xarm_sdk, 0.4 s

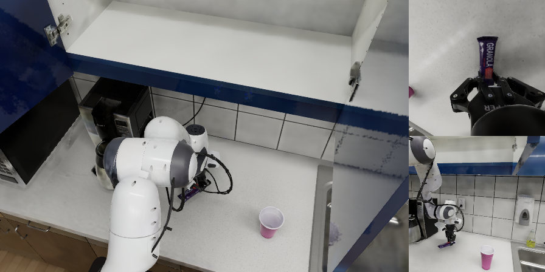R 575 23 39, -3 -2 -100, 55 84 -4, 38. Camera -174 -223 1270, 63 18 -76, 28 -96 0
arm.set_servo_cartesian([574.9, 23.4, 39.1, -177.8, -0.7, 146.8])
arm.set_gripper_position(371)

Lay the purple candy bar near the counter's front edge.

arm.set_servo_cartesian([518.5, -25.3, 49.9, -179.9, -0.1, 162.9])
arm.set_gripper_position(0)
